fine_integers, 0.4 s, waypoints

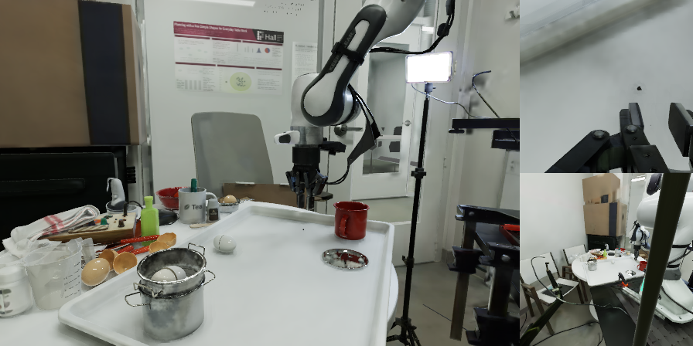R 542 -295 79, -1 0 -100, -90 43 1, 27. Camera 330 511 309, 39 -90 -17, -92 -40 0
54228,-29528,7886,16744,-26443,-143,2720

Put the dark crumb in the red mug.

54562,-29570,5549,16796,-26507,-142,2671
